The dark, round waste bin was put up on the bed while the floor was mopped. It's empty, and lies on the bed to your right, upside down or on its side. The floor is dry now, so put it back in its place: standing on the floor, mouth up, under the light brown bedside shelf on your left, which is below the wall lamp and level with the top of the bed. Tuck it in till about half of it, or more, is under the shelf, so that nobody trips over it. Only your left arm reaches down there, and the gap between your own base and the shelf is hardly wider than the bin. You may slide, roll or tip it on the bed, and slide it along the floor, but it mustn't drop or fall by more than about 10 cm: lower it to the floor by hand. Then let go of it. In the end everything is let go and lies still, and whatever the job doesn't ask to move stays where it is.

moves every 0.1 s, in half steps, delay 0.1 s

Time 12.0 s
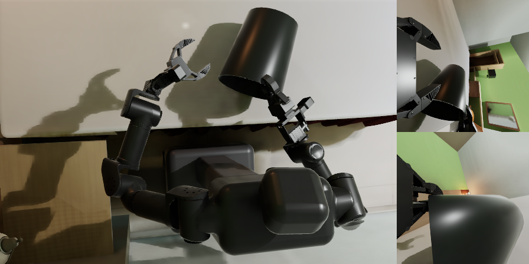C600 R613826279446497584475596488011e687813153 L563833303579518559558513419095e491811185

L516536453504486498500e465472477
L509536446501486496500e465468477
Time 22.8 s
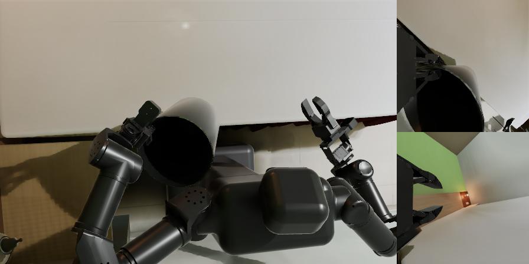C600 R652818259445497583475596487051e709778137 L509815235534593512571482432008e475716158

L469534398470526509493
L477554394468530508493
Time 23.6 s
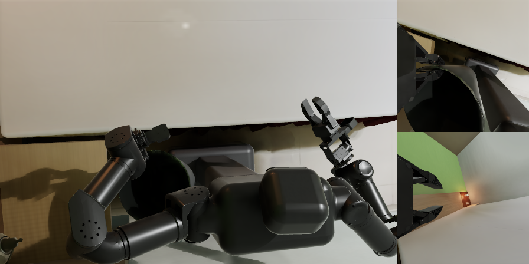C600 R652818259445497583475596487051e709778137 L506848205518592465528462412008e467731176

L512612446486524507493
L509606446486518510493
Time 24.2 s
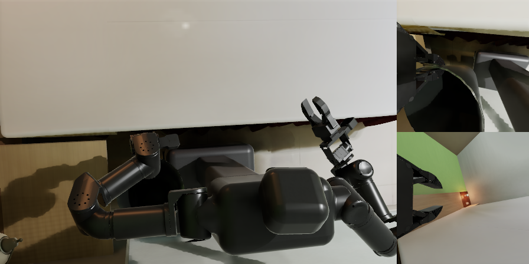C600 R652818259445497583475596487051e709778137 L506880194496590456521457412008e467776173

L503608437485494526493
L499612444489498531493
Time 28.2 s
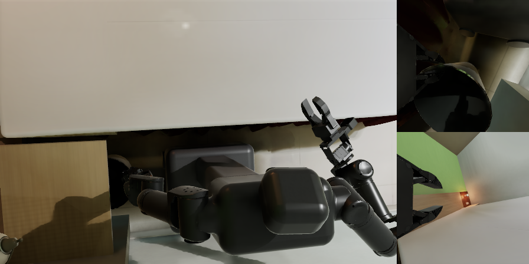C600 R652818259445497583475596487051e709778137 L488969172483598506408486464018e512824172

L501500498500500500492
hold
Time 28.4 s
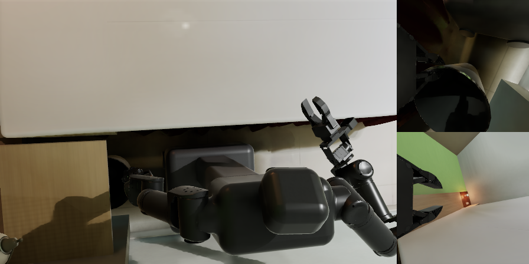C600 R652818259445497583475596487051e709778137 L489969172483598506408486464011e512824172

hold
hold
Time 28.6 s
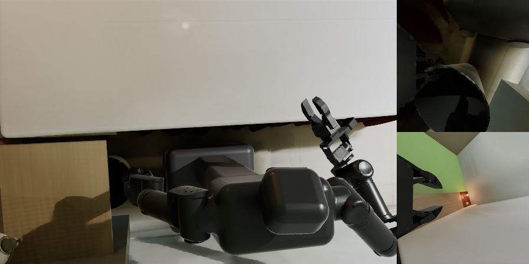C600 R652818259445497583475596487051e709778137 L489969172483598506408486464010e512824172

L498500499500500500510
L498500499500500500510
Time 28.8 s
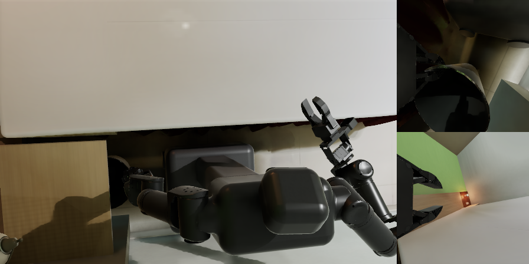C600 R652818259445497583475596487051e709778137 L489969172483598506408486464012e512824172

L498500499500500500508
hold
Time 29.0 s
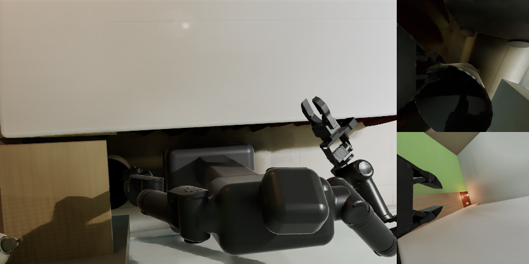C600 R652818259445497583475596487051e709778137 L488969172483598506408486464018e512824172

hold
hold
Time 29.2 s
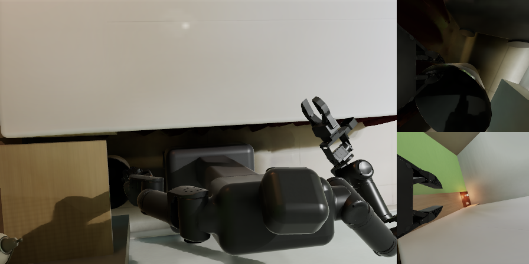C600 R652818259445497583475596487051e709778137 L488969172483598506408486464019e512824172

hold
L501496498500500500515
L502492497500500500515
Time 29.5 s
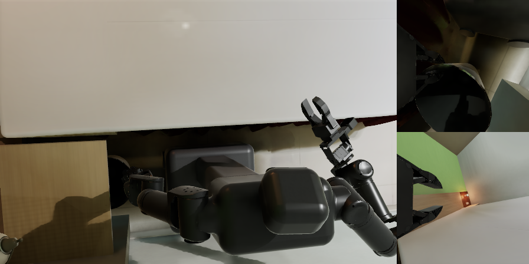C600 R652818259445497583475596487051e709778137 L488969172483598506408486464023e511823171

L504476498500500500515
L508464498498500499508
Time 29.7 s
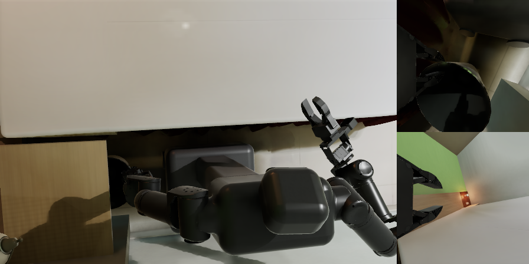C600 R652818259445497583475596487051e709778137 L488968172482598506408486464032e507821171

L516450501
L521442512
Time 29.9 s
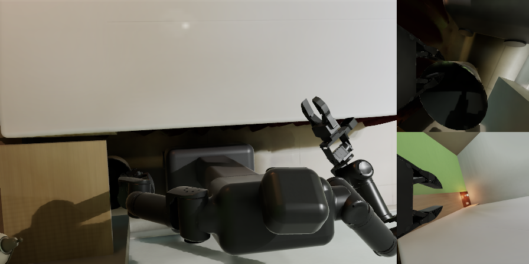C600 R652818259445497583475596487051e709778137 L488962170482598504408485464037e497816171

L529434514
L536428514
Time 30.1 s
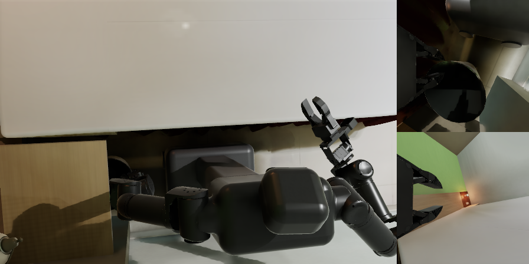C600 R652818259445497583475596487051e709778137 L489957170482598504408485464037e491811171

L543424514
L545424515
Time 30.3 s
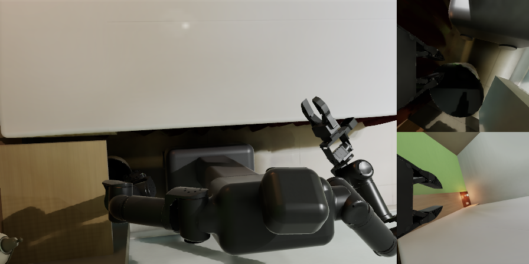C600 R652818259445497583475596487051e709778137 L492950170482598504408485464037e484805171

L544434517
L537444517
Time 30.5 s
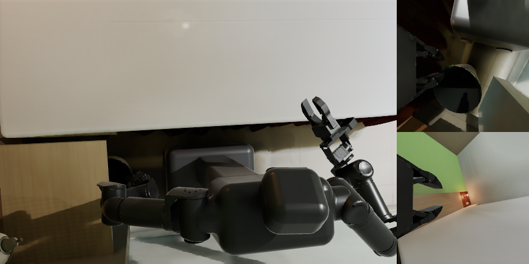C600 R652818259445497583475596487051e709778137 L496942170482598504408485464037e480800171

L528460516
L520470513
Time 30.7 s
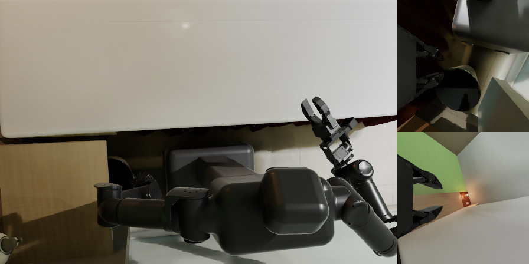C600 R652818259445497583475596487051e709778137 L499937171483598504408485464037e477797171

L511484512
L504494512
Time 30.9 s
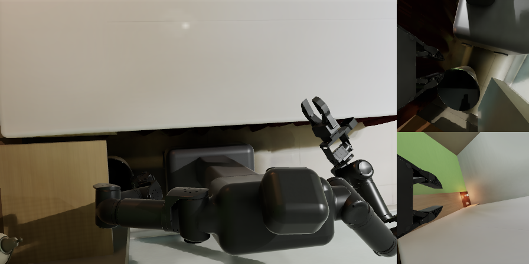C600 R652818259445497583475596487051e709778137 L501934171483598504408486464037e476796171

L501500513
L501500513
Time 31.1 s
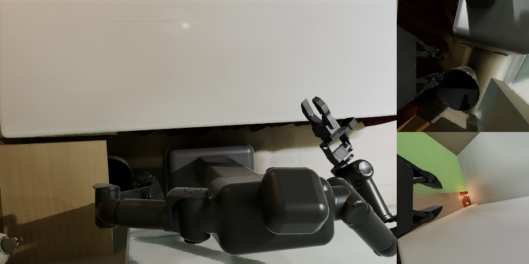C600 R652818259445497583475596487051e709778137 L501934171483598504408486464037e476795171

L502500511
L502500511
L502500508
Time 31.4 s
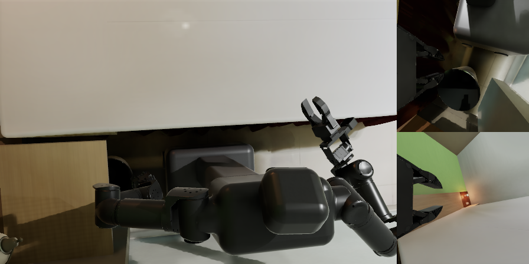C600 R652818259445497583475596487051e709778137 L501934172483598505408486464037e476795171

L501500506
hold
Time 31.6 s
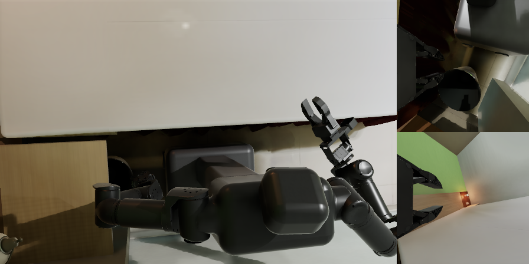C600 R652818259445497583475596487051e709778137 L501934172483598505408486464037e476795171

hold
hold
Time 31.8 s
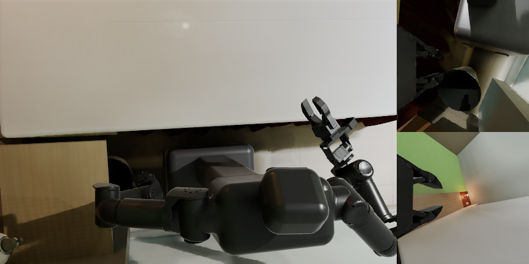C600 R652818259445497583475596487051e709778137 L501934172483598505408486464037e476795171

hold
hold
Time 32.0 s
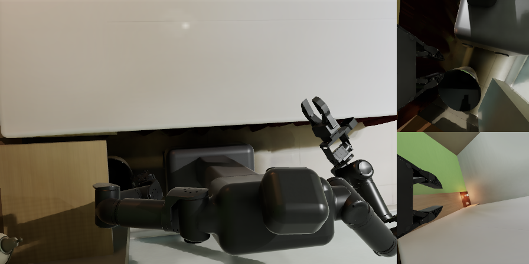C600 R652818259445497583475596487051e709778137 L501934172483598505408486464037e476795171

hold
hold
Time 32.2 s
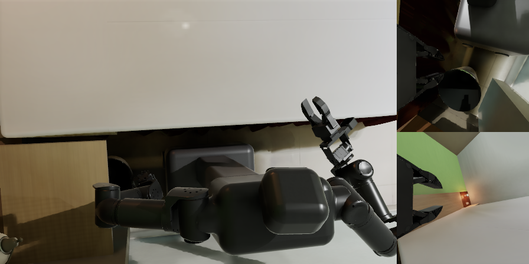C600 R652818259445497583475596487051e709778137 L501934172483598505408486464037e476795171

hold
hold
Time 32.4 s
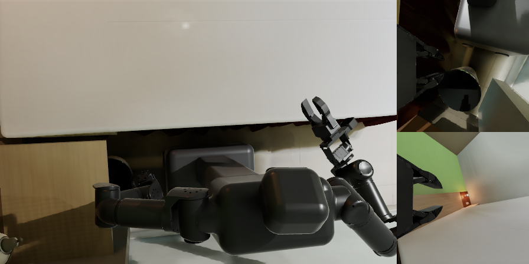C600 R652818259445497583475596487051e709778137 L501934172483598505408486464037e476795171

hold
hold
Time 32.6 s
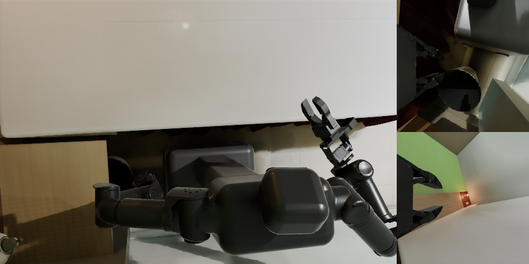C600 R652818259445497583475596487051e709778137 L501934172483598505408486464037e476795171

hold
hold
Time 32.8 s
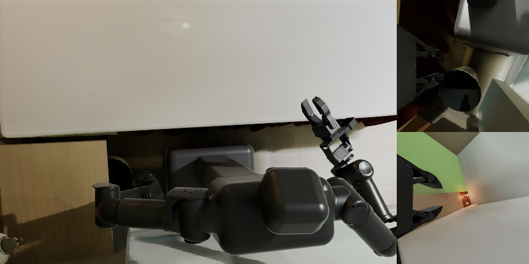C600 R652818259445497583475596487051e709778137 L501934172483598505408486464037e476795171

done
